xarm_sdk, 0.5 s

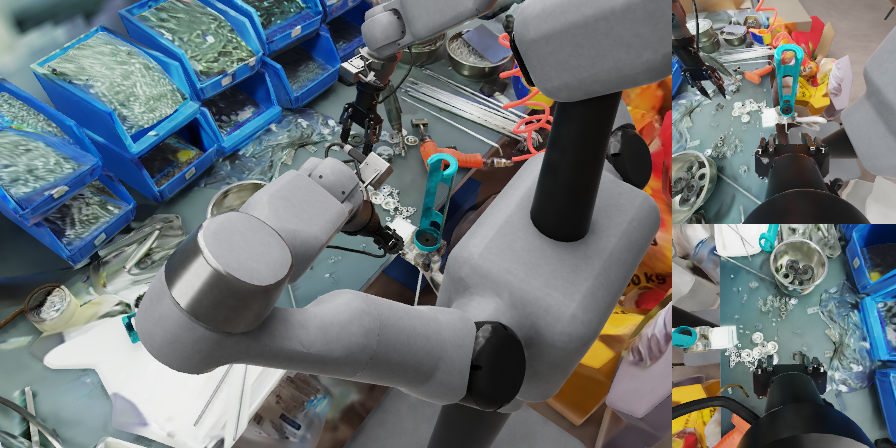R 499 -236 86, 4 27 -96, 99 -11 1, 56. L 258 -29 164, -8 -52 -85, -99 15 0, 54. Camera -71 542 1016, 39 -49 -78, -78 -62 0
right.set_servo_cartesian([498.9, -236.4, 85.8, 179.4, -15.7, 84.0])
right.set_gripper_position(546)
left.set_servo_cartesian([258.0, -29.3, 163.7, -179.9, -32.1, -99.0])
left.set_gripper_position(519)

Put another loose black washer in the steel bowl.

right.set_servo_cartesian([475.5, -343.1, 52.4, 180.4, -12.0, 93.2])
right.set_gripper_position(556)
left.set_servo_cartesian([258.1, -29.0, 163.6, -179.9, -32.0, -99.0])
left.set_gripper_position(524)
